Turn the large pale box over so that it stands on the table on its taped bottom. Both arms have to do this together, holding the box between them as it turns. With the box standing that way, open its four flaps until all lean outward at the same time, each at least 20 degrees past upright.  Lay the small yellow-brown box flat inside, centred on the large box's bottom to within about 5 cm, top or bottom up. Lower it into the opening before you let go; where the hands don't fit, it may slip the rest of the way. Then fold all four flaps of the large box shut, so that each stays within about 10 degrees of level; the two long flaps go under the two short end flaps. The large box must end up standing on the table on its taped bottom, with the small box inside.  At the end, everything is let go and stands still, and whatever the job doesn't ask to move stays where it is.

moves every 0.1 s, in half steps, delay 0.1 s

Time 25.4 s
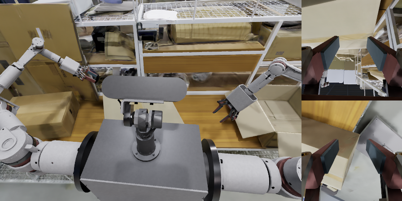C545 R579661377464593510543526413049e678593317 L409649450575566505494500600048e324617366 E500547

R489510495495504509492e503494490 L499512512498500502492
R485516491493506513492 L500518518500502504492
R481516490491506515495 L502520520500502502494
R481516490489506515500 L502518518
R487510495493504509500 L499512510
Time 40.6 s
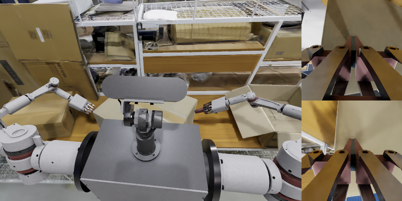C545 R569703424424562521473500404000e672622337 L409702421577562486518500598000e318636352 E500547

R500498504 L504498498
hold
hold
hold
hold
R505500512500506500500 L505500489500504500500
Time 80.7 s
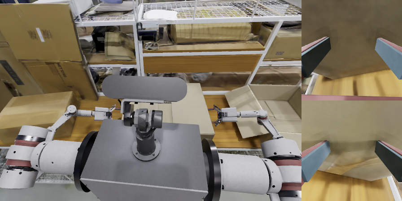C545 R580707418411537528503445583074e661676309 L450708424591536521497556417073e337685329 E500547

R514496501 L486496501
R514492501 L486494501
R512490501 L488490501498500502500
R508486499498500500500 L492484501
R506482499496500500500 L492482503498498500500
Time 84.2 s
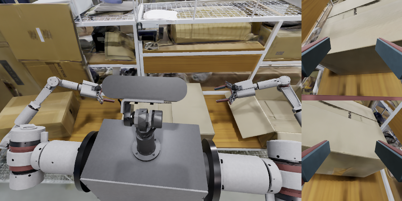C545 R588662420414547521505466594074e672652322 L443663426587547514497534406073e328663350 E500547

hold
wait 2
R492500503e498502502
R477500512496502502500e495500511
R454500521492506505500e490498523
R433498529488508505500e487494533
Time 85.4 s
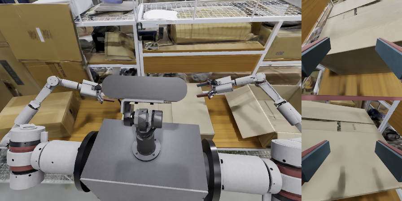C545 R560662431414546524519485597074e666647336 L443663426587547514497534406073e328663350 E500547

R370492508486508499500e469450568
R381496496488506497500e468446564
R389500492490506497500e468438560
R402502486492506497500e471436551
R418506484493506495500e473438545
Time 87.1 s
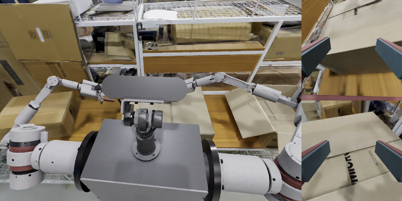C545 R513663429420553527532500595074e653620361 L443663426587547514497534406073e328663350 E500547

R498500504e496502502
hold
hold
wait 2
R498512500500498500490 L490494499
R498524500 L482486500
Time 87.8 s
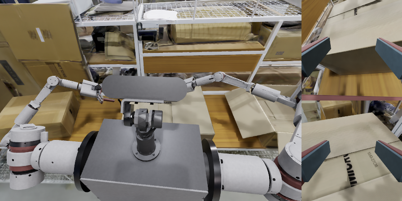C545 R513663430419553527532500595073e652621361 L443663426587548514497533406073e328663350 E500547

R500516500500500500488 L488490501
R500516500500502500479 L490490501
R500524500500500500482 L484486502
R498528498500500500476 L480484502
R498528498498500500486 L480484500
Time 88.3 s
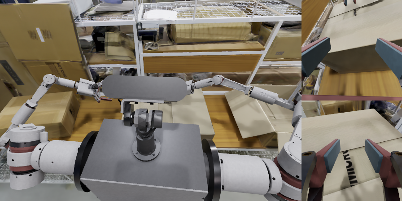C545 R513669430419553527531500595042e652624361 L439660425587548513496533406073e326661349 E500547

R500518500498500500491 L488490501
R500518500500500500485 L488490501
R498524498500500500485 L484484500
R498528500500500500477 L480482502
R500530500500500500485 L480484502
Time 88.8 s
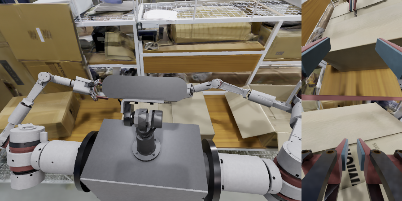C545 R512675429419553526531501595011e652627361 L435656425587548513497533406073e325659349 E500547

R500518498500500500496 L488490501
R498512498 L492492501
R498516500 L492494501
R496518500 L490492501
R496518500 L490492501
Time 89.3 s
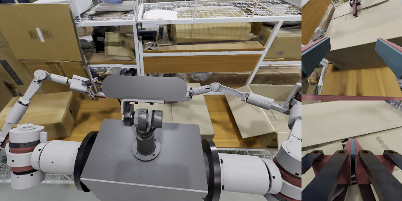C545 R512680429419553526531501595000e651630361 L432654426587548513497533406073e324658349 E500547

R496518500 L490492501
R496520500 L490492501
R496518498 L490490501
R496518498 L490490499
R490512501 L494494501
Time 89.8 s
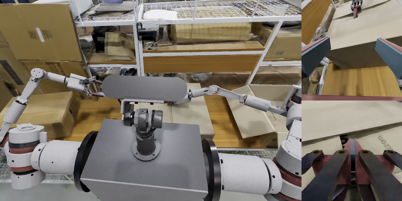C545 R511684430419553526531500595000e650633361 L429652426587548513497533406073e323657348 E500547

R486504499
R482498500
R482500500 L500498498
R482500500 L498498498
R482500500
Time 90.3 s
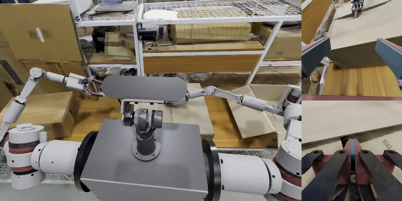C545 R507686430419553526531500595000e647634363 L429651426587548514497533406073e323656348 E500547

R482498500
R482500500
R482500500
R482500500 L498498500
R488488499 L492492501
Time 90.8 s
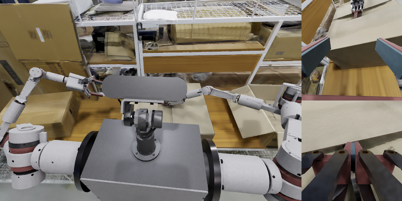C545 R502686430419553526531500595000e644633366 L428651426587548514497533406073e323656348 E500547

R496474500 L486488501
R498470500 L484486502
R498470502 L484486502
R498470500 L484486500
R498470500 L484486500
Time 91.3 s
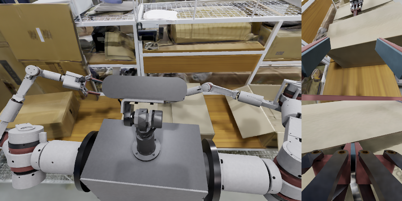C545 R502681430420554526531500595000e644629367 L425648426587548513497533406073e322655348 E500547

R498470502 L484486502
R500474502 L486488501
R496474500 L484486502
R492472501 L482484500
R492472501 L482484500
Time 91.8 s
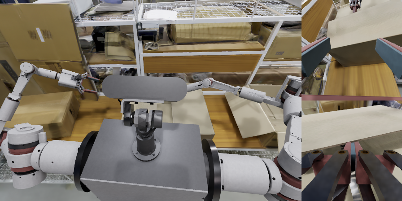C545 R501674431420554526531500595000e643625368 L421645426587548513496533406073e321653348 E500547

R492472501 L480484502
R492472501 L482484502
R492472501 L482484502
R492472501 L482484500
R492474499 L482486500
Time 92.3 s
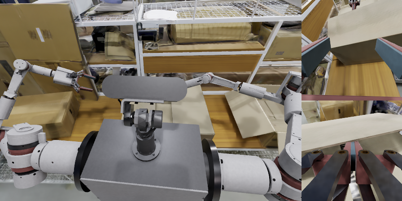C545 R499666431420554527531500595000e642620369 L416641426587548513497533406073e320651348 E500547

R488474499 L482486502
R484476500 L482484502
R482476498 L482482500
R484476498 L482484500
R484476500 L482484502
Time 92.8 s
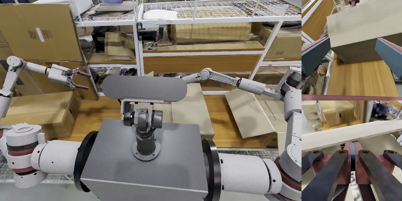C545 R495659430419553527532500595000e640616371 L411637426587548513497533406073e319649348 E500547

R482476498 L482484502
R482476498 L482484500
R486478497 L484486500
R484480498 L482484502
R480480498500498502500 L482482502
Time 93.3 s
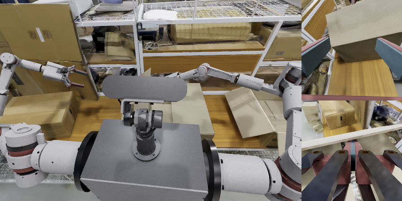C545 R491654430419553527531500595000e637612373 L407633426587548513497533406073e319648349 E500547

R476482497 L482484500
R476482497 L482484500
R477482496 L480484502
R478482498 L480482502
R478482498 L482482500
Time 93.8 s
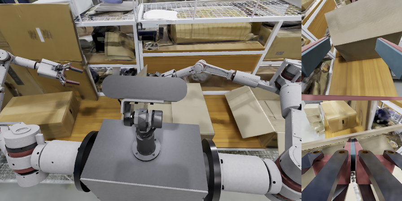C545 R485649429419552526530501595000e632609375 L402629426587548513497533406073e319646350 E500547

R479482496 L484484500
R477486496 L484486502
R476488497500498502500 L482484502
R474488497 L482482500
R474488499 L482484500
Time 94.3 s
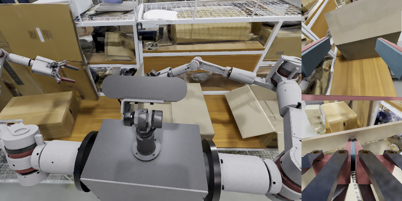C545 R479645428418552525530501595000e628606377 L397625427587548514497533406073e318643351 E500547

R472488497 L480484500
R474488497 L482484500
R474488497 L482482502
R478490498 L484486502
R477492496500498502500 L492492501
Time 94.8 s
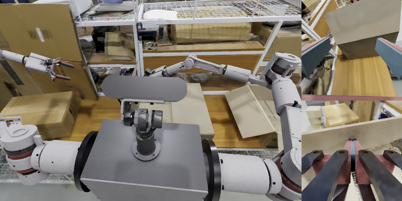C545 R472642427418552525529501596000e622604380 L392621427587548514497533406073e318641352 E500547

R474494497
R472496497
R472496497
R472496497
R471496495
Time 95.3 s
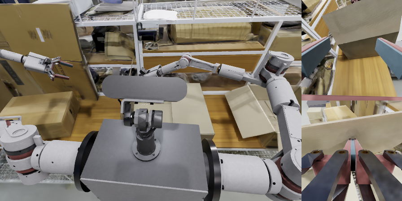C545 R466640427417551524529501596000e616603381 L392620427587548514497533406073e318641352 E500547

R472496497
R478496498502498500500
R477498496
R474500497
R469502495
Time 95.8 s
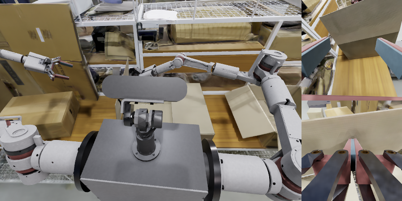C545 R459639426417551524528500596000e610602383 L392620427587548514497533406073e318641352 E500547

R469502495
R472504497
R472504497
R472502497
R479502496
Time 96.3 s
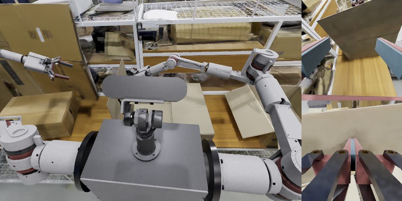C545 R451640426417551524528500596000e604601384 L392620427587548514497533406073e318641352 E500547

R479504496
R476508497500498500500
R473510495
R474510497
R472510497
